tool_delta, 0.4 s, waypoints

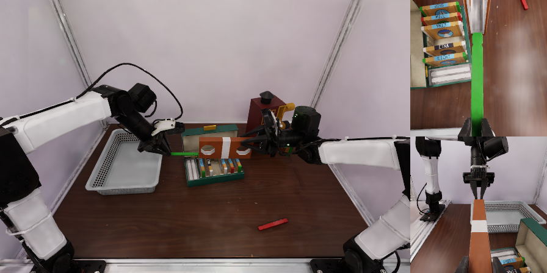R 124 401 469, -100 4 -1, -2 -1 100, 21. L -125 447 466, 56 83 1, 2 1 -100, 11. Camera 659, 0 63 77, 100 0 0

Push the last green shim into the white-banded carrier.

R500501500500500500479 L509499505500499499489
